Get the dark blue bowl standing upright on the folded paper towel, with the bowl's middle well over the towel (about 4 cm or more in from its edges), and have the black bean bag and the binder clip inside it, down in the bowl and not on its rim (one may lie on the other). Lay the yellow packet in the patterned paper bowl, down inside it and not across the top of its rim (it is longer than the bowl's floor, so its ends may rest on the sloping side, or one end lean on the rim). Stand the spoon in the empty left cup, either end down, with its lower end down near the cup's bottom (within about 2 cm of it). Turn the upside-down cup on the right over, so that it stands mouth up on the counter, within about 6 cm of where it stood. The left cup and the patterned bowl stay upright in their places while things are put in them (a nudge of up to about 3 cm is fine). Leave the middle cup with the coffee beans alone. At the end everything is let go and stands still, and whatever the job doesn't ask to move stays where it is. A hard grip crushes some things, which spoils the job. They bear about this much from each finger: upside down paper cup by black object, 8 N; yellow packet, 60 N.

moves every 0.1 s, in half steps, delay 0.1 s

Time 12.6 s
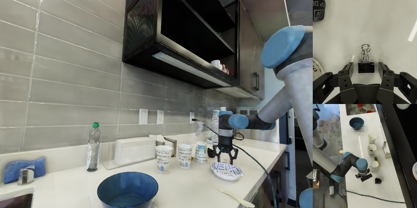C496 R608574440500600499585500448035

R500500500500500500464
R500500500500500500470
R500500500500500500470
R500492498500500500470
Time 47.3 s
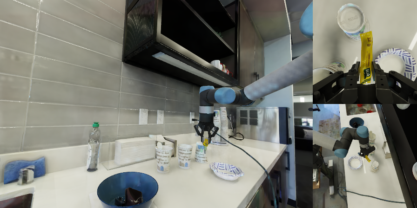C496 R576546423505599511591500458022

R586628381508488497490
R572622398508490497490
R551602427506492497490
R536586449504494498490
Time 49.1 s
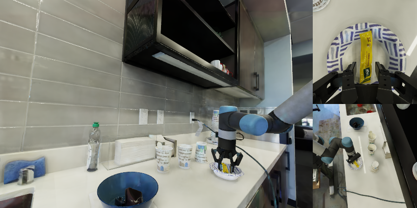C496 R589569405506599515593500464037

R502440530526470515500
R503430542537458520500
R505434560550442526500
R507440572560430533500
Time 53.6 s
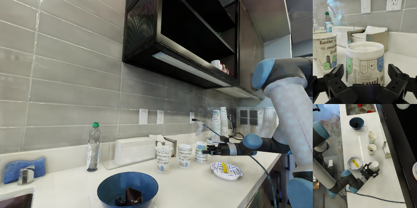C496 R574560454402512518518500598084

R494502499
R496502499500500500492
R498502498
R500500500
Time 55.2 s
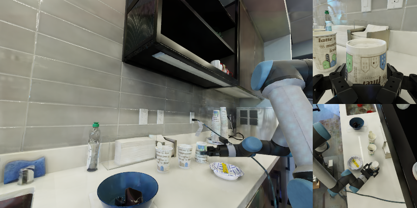C496 R573562454402512518518500598071

R502506502
R502506502
R502506500
R502506500
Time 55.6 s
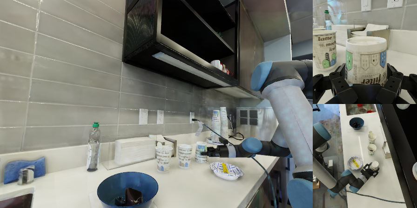C496 R573563454402512518518500598071

R502508502
R502506502
R502508502
R502508502
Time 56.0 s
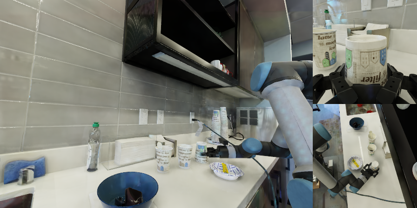C496 R573563454402512518518500598071

R500500500
hold
hold
hold
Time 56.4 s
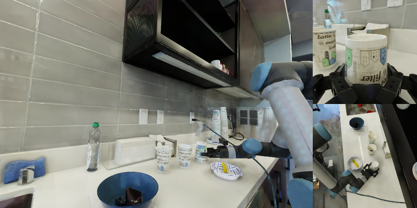C496 R573564454402512518518500598071

R500490500
R500484500
R500472500486502502500
R500462500472504503500
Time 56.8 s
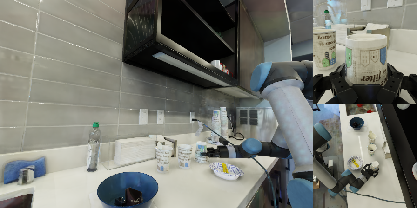C496 R573563454402512518518500598071

R500450500443508509500
R500444500417512512500
R498446500383516516500
R496450500358522522500
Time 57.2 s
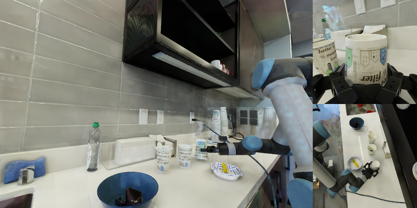C496 R573557454403513518521526594071

R492460501346524523500
R492470501369522520500
R486474504356524522500
R482480504352526522500
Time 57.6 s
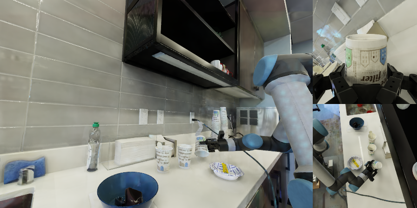C496 R572553454403515519524574563071

R484484504373522518500
R480486504358526522500
R478490505350528523500
R482494504373524520500
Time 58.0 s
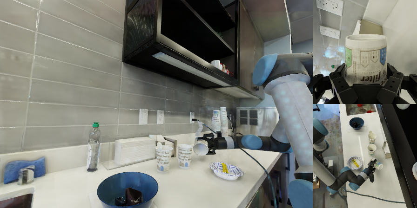C496 R570552455403518519520597513071

R480498504360526521500
R480504504346530523500
R482510504330534525500
R486518504324538526500
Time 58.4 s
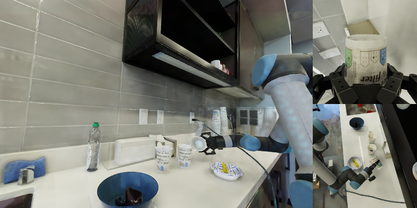C496 R567551455404520518510589456071

R491526505318540527500
R495528505328540525500
R497530504338538524500
R499526504365532519500
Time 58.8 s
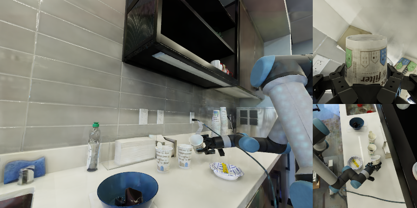C496 R566554455404523518494545411071

R498522502395526515500
R500516502431516509500
R500510502460510505500
R500506502480504502500
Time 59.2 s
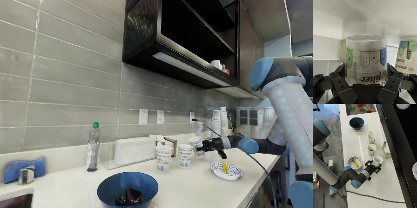C496 R566556455405524518483504402071

R500504502490502501500
hold
hold
hold
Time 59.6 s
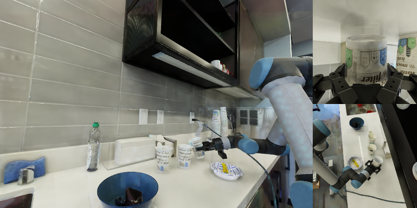C496 R566557455405525518482500402071

hold
R500504502
R500506502
R502516500
R502522500
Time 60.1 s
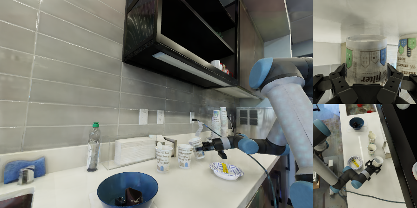C496 R566557455405525517482499402071

R510524499
R516524496
R524522495
R532518494
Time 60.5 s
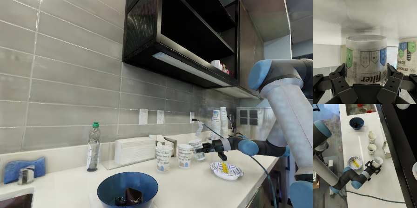C496 R567560455405525517482500402071

R533516492
R535512492
R531508492
R526504495
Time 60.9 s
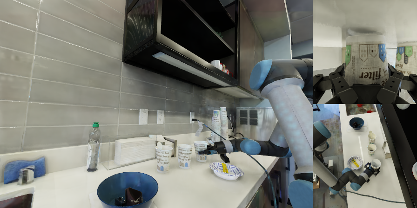C496 R571563455405525517482499402071

R518500496502500500514
R512498497502500500514
R508496497502500500514
R506496497502500500514
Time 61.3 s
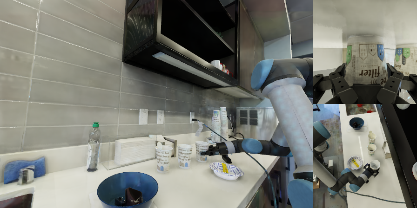C496 R573563454405525517482499402077

R504496500502500500508
R502496500
hold
hold
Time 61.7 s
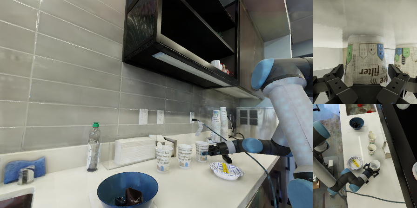C496 R573563454405525517482500402085

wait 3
R508498499
R514496498
R533490494
R549482492
R565462490
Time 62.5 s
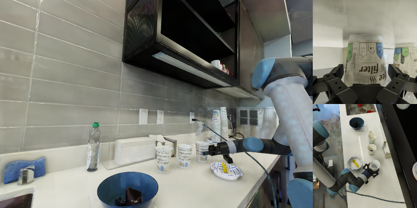C496 R576562453405525517482500402085

R575442487
R573428487
R567418488
R551422492
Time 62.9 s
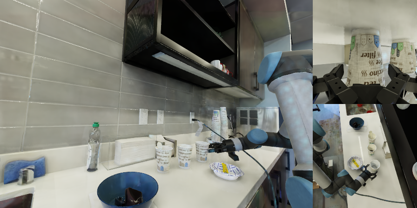C496 R584555452405525517482500402085

R537430493
R522450497
R512466499
R506482499
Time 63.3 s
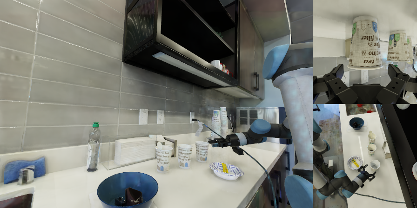C496 R588548451405525517482500402085

R504490501
R502494502
R502496502
hold
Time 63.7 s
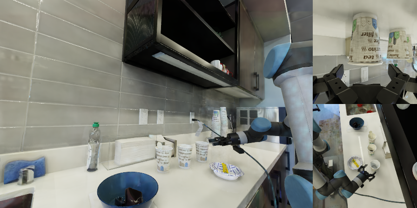C496 R589547451405525517482500402085

hold
hold
hold
hold
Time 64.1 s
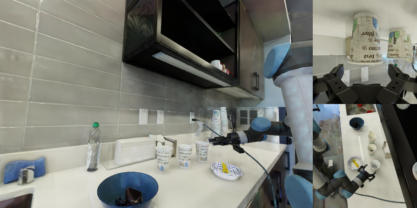C496 R589546451405525517482500402085

hold
hold
hold
hold
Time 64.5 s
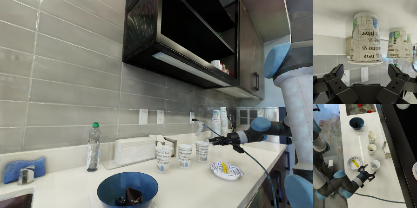C496 R589546451405525517482500402085

hold
hold
hold
hold
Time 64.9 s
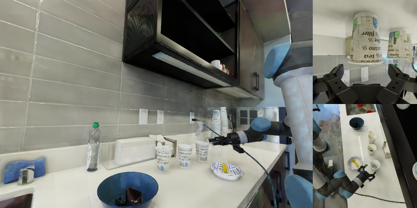C496 R589546451405525517482500402085

hold
hold
hold
hold
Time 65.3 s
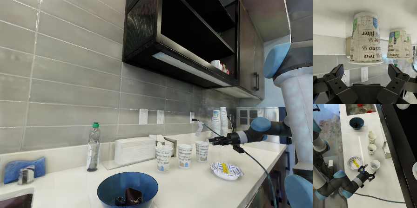C496 R589546451405525517482500402085

done
